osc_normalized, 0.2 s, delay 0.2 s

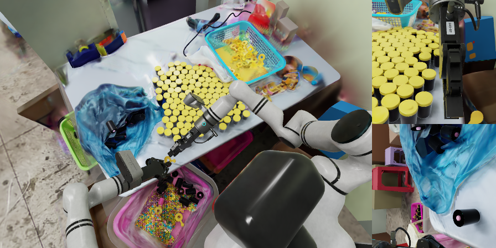R 337 -44 108, 14 81 -57, -10 -56 -82, 26. L 324 -1 90, -15 -82 -55, -98 17 0, 3. Camera 127 98 838, 32 -31 -89, -70 -72 0

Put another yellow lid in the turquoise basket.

[0.004, 0.027, -0.022, 0.000, 0.000, 0.000, 0.31, 0.001, 0.002, -0.004, 0.000, 0.000, 0.000, 1.00]
